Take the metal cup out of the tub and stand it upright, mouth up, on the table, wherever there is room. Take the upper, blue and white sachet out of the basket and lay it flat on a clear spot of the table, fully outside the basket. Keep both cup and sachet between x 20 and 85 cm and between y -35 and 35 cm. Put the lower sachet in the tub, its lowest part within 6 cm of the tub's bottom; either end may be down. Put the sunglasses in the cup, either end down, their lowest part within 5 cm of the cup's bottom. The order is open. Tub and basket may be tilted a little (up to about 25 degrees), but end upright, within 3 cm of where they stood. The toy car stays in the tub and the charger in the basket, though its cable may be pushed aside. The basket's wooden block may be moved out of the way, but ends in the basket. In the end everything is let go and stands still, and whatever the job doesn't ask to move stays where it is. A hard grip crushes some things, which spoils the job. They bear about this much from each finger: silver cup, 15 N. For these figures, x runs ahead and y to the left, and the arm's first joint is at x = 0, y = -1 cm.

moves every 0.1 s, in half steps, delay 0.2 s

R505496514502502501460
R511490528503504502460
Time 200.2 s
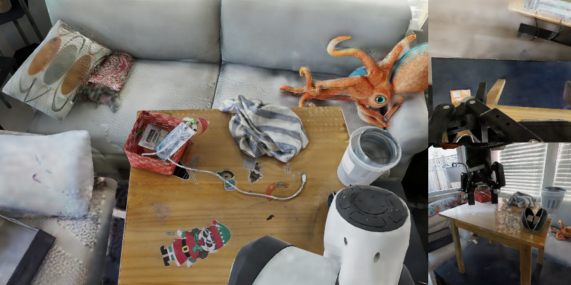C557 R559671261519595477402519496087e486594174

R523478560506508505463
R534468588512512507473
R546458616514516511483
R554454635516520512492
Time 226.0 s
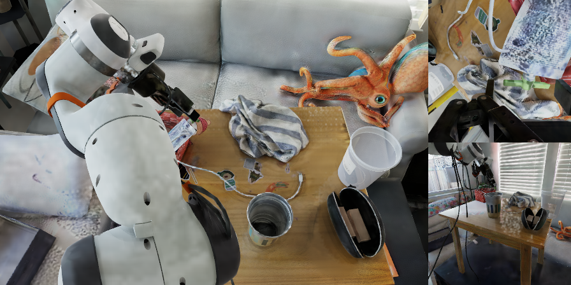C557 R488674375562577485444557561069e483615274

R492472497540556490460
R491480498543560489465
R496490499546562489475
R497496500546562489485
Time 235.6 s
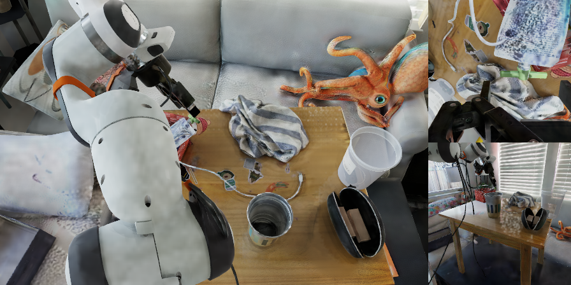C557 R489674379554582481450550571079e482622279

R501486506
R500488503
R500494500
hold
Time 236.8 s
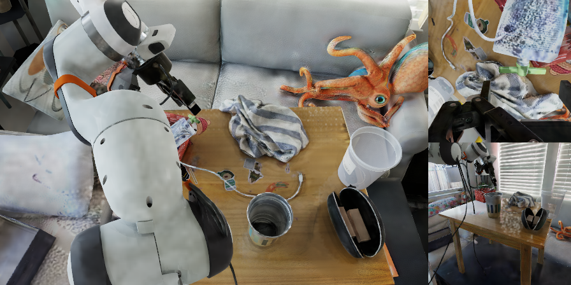C557 R489673380554582481450550571079e482624280

hold
hold
hold
R499496502
R497496500
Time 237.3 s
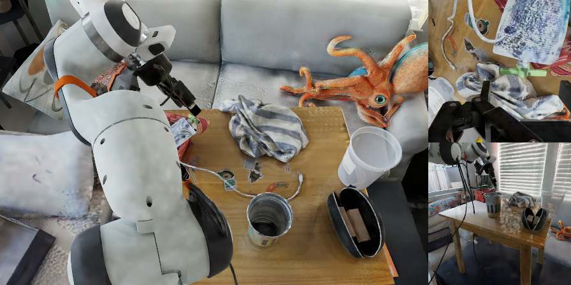C557 R489673380554582480450550571079e482624280

R497498500
R496500499
hold
hold
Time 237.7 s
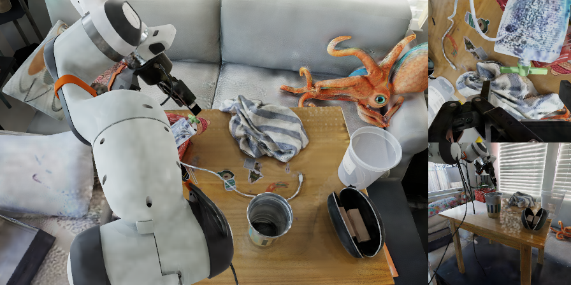C557 R489673380554582481450550571079e482623279

hold
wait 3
R504510498500504503500
R509520494502506504500
R513528492502508504500
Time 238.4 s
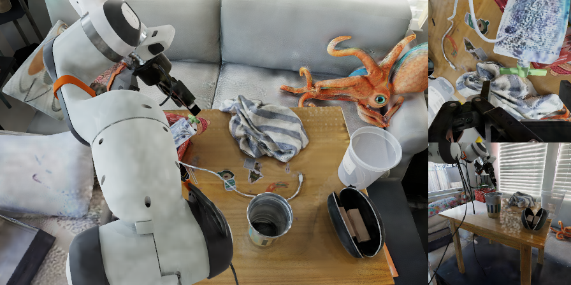C557 R489673380554582481450550571079e482623279

R518532489502508504500
R522530487502506504500
R522528487
R515518486
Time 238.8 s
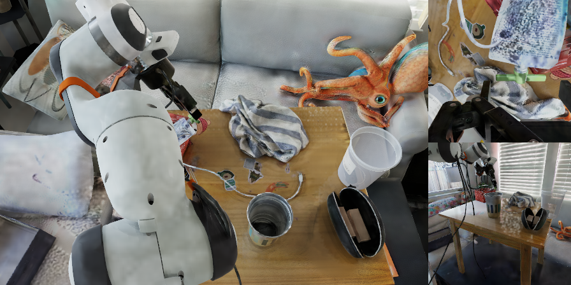C557 R490677379552583480452548573079e483621278

R508508489
R502502491500500500460
R498500496500500500460
R498500499500500500460
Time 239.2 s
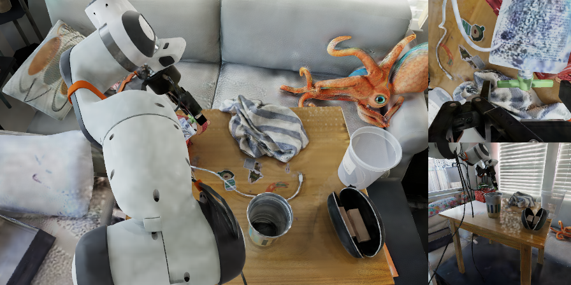C557 R493680378552583480453547574078e485619277

R497500500499498502460
R497500500499498502460
R497500500499498502460
R497500500499498502460
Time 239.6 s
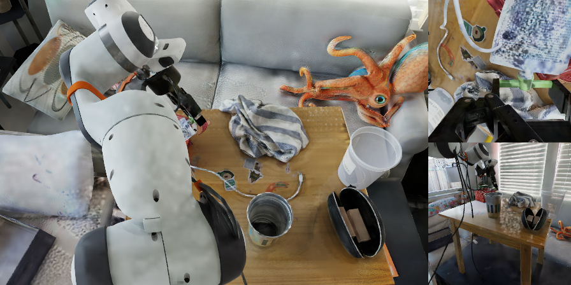C557 R493680378552583480453548574060e485618277

hold
hold
hold
hold
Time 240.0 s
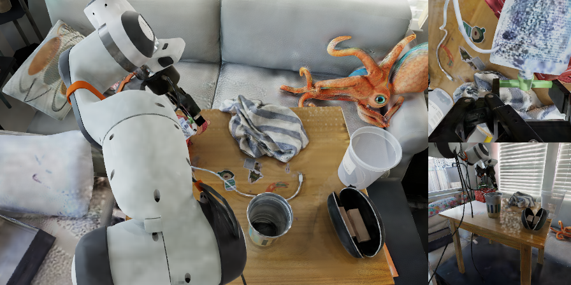C557 R492680378551583480452547574060e486618277

hold
hold
hold
hold
hold
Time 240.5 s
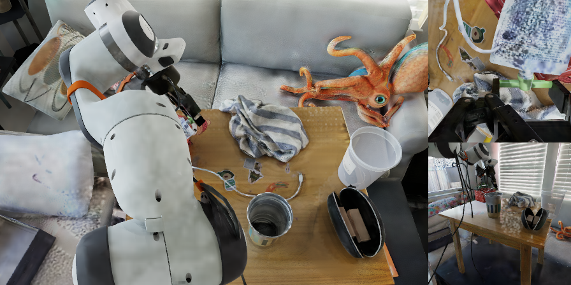C557 R492680378551584480452547574060e486618277

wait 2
R504490508
R504480515
R498464526
R492452534
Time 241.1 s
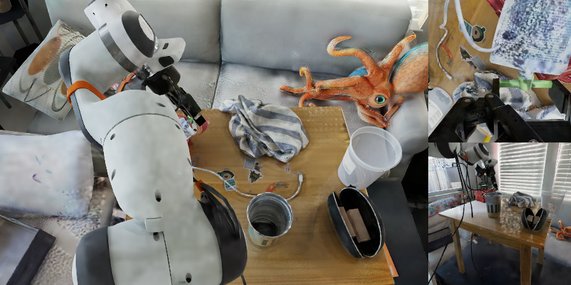C557 R492680378552583480452547574060e486618277

R482438534500500503490
R473430532502498504490
R474440518503496510490
R474452495504492511490
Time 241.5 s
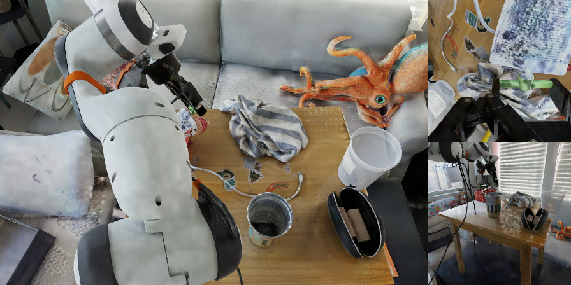C557 R493672380551584480451548573060e484622279

R479470482503492510490e515436464
R475462449502486517490e541370415
R479466444502488517490
R479466414502482524490
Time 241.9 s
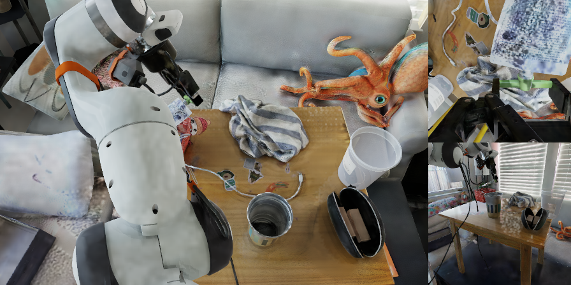C557 R490665382549586483446545571060e483625280

R485478414502484521490
R482490384500476530490
R478514359501468536490
R476532338501462543490
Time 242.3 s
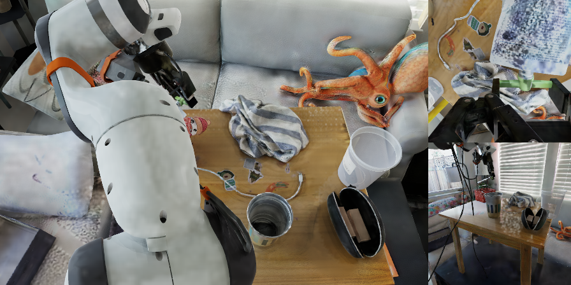C557 R486660375541591489435537567060e488608268

R480554313499460544490
R483592288493458542490
R490644286489458539490
R495684292484460538490
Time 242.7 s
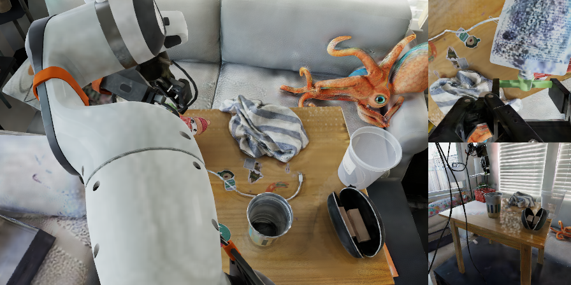C557 R479652364519598504417515553060e494592246

R506706328484476525490
R514696374489490514490
R510656433498498509490
R503622472504502508490
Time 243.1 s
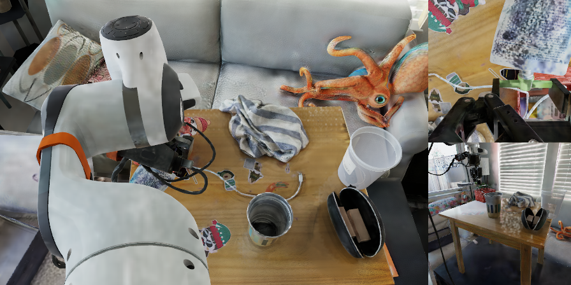C557 R477672339504600499406504534060e494585223

R498590493507504508490
R495570506507504508490
R493554512504504508490
R492544517504504508490
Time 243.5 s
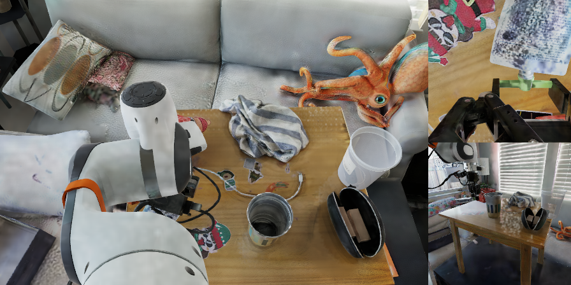C557 R478694331503600498406504533060e493585222

R493538520505504506490
R494536521504504505490
R494522521504504505490
R494510521504504505490
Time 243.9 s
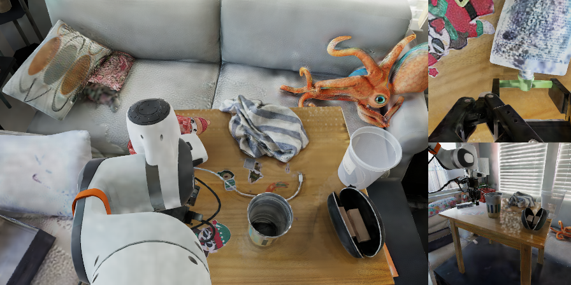C557 R478702331502600498405503532060e494585224

R496498522505504504490
R496496522505504504490
R497496520505504504490
R496496519505504504490
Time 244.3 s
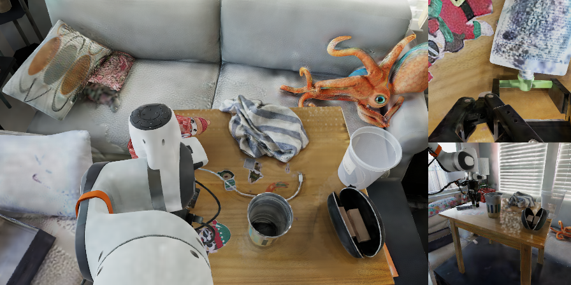C557 R478704331502600498405502532060e494585226

R497496518502504504490
R498498513
R496498509
R494496508
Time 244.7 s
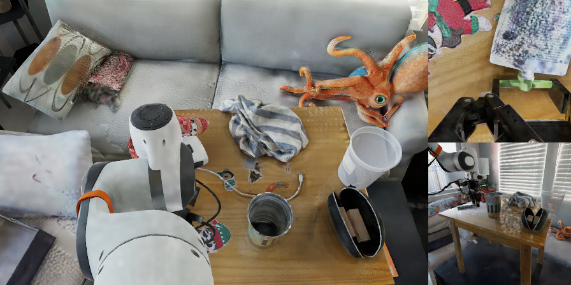C557 R478704332501600500406501533060e494585226

R492496507
R495498504
hold
hold
